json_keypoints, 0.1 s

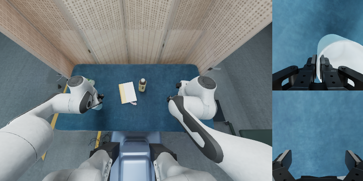R 419 -292 216, 0 0 -100, -12 -99 0, 80. L 421 284 167, -3 5 -100, -51 86 6, 5. Camera 239 -21 870, 38 2 -93, 4 -100 0
{"right": {"points": [418.2, -292.1, 336.0, 424.6, -242.8, 215.9, 412.8, -341.8, 216.1]}, "left": {"points": [424.4, 278.2, 286.5, 414.6, 295.0, 167.4, 427.3, 273.8, 165.9]}}

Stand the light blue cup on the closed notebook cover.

{"right": {"points": [418.1, -292.1, 336.0, 424.5, -242.8, 215.9, 412.7, -341.8, 216.1]}, "left": {"points": [428.0, 278.1, 286.4, 419.0, 292.0, 167.1, 429.3, 274.6, 166.1]}}
